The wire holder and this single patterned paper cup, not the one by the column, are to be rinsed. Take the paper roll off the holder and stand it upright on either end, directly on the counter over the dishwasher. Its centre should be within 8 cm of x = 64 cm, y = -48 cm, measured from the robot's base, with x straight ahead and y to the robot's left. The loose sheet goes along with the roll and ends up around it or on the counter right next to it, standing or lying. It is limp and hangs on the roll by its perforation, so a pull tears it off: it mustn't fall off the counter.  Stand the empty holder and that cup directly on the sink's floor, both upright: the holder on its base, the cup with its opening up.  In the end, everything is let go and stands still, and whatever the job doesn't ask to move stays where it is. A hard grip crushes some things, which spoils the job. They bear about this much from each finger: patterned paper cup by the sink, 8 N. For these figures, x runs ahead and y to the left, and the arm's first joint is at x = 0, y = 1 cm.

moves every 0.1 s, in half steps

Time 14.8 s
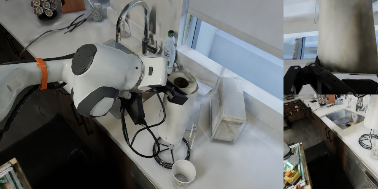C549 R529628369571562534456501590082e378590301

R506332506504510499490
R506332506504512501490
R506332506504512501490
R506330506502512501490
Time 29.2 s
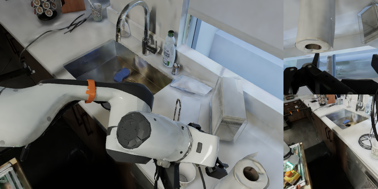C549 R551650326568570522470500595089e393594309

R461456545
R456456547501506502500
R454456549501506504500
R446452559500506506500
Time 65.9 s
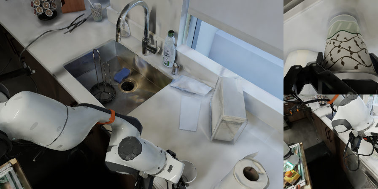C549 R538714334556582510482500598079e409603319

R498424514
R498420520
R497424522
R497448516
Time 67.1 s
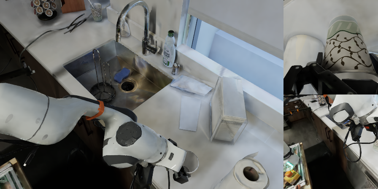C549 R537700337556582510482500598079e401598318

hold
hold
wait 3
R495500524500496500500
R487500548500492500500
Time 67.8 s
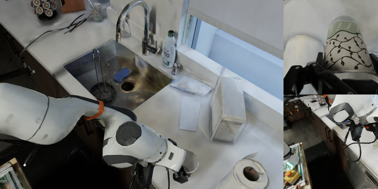C549 R537701338556582511481500598079e401598318

R478500573500490500500
R472500590500488500500
R469500593500488500500
R468498591501488498500
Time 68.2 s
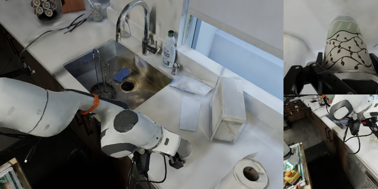C549 R533701352555582514475500597079e400598321

R469496587501488498500
R470494585501488498500
R478494558501492498500
R479494561501492498500
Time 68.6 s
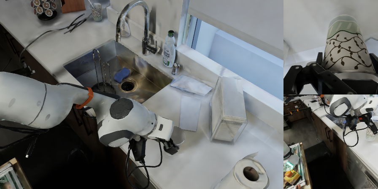C549 R529701365554583517469500595079e398598323

R478494564501492498500
R474494578501490498500
R481494561502492499500
R482494566502492499500
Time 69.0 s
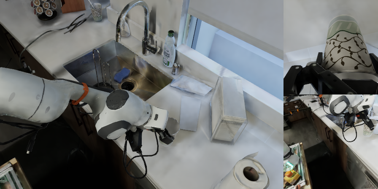C549 R525701375553583520465500594079e397598325

R483494568501490498500
R480494584501490498500
R487494569501492498500
R488496574501492498500
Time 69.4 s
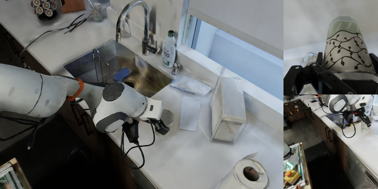C549 R520701385552582523460500592079e396598327

R489498576501490498500
R487498588501488498500
R493500571501492498500
R492500575500492500500
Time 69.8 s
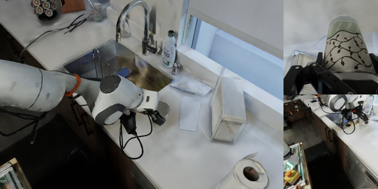C549 R516701396551582526455500589079e395599330

R490500579500492500500
R486500592500490500500
R492500575500492500500
R490500579500490500500
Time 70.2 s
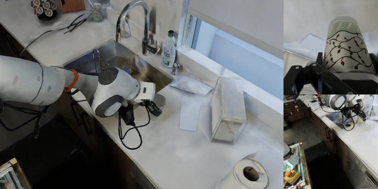C549 R513701407550582528451500587079e395600333

R490500581500490500500
R486500592500488500500
R492500573500492500500
R490502579500492500500
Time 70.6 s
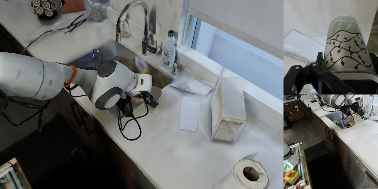C549 R509701418548582531446500584079e395602337

R489502582500490500500
R486502594500488500500
R491502577500492500500
R490502579500492500500
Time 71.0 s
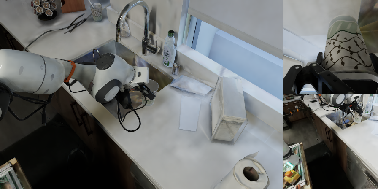C549 R506701428546582533442500581079e395604341

R489502584500490500500
R483502595500488500500
R489502576500492500500
R490502581500492500500
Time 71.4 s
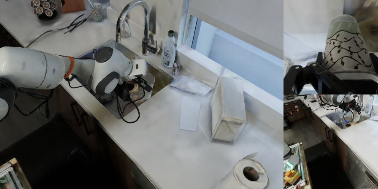C549 R502700439545582535438500578079e395606345

R489504584500490500500
R485504596500488500500
R490504579500492500500
R490512581500490500500
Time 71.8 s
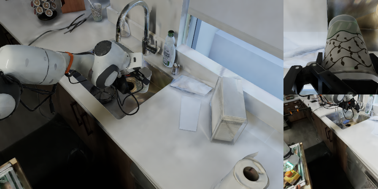C549 R499701450543582538434500575079e396610349

R491520585502488501500
R487526596502486501500
R493522577502488501500
R499538573500490500500
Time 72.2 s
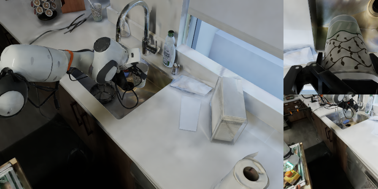C549 R495703461541582540430500571079e397614354

R502552568500492500500
R502564574500492500500
R505552560502494501500
R506562554
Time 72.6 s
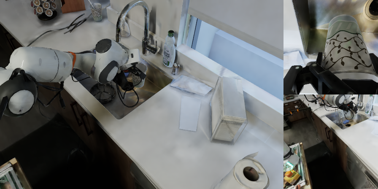C549 R494711468539583540428501569079e399621359

R511570547
R511582545
R513564540506500500500
R515570538509500499500
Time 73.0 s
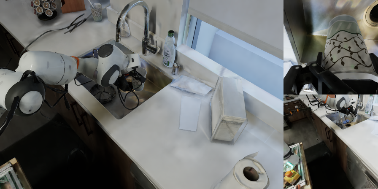C549 R493722471539584539427502568079e401627364

R518576537509500499500
R519586535509500499500
R518568531510502501500
R520572531510502501500
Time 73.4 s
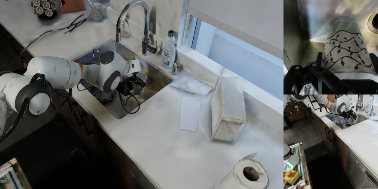C549 R494734473539584538427503568079e403635367

R522574532510502501500
R521582534510502501500
R520566531513502500500
R520564531513502500500
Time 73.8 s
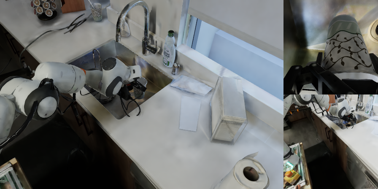C549 R495745475539584538427504568079e405643370

R518556529513502500500
R519552527512502502500
R518542524512502502500
R516536522512502502500
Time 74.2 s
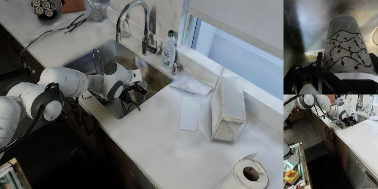C549 R495752477539584538426504568079e406650372

R517530520510502501500
R516526517510502501500
R514518517510504501500
R512518514510504501500
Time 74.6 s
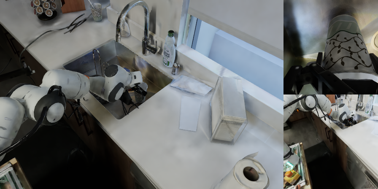C549 R495756478539584538426504568079e407653372

R513518512510504501500
R513520512510502501500
R514520510510502501500
R514516510510502501500
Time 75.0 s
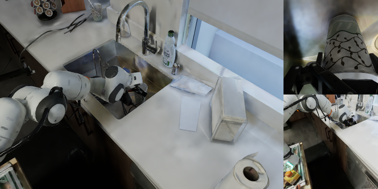C549 R495758478539584538426504568079e407655373

R514510510510502501500
R514506510510502501500
R512504510510502501500
R510504509510502501500
